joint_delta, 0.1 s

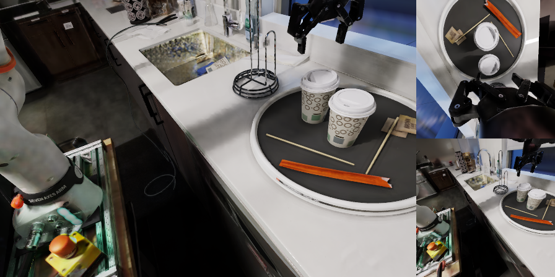R joints -3 24 -6 -86 4 111 -90, 679 -89 223, 1 2 -100, -98 18 -1, 85. Camera 278 -488 473, 18 71 -68, 91 -38 -16

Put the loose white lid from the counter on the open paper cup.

R503446496475487465502501
